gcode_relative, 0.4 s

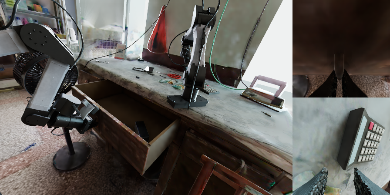R 263 -618 320, -45 -27 -85, -78 -35 52, 39. L 125 14 76, 42 -71 -56, -86 -51 0, 9. Camera -391 -21 498, 82 -35 -44, -32 -94 15

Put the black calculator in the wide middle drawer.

T1 G91 G1 X-0.2 Y0.5 Z0.1 A0.3 B-0.2 C-0.1 S40.0
T2 G91 G1 X0.0 Y0.0 Z0.0 A0.0 B0.0 C0.0 S0.0
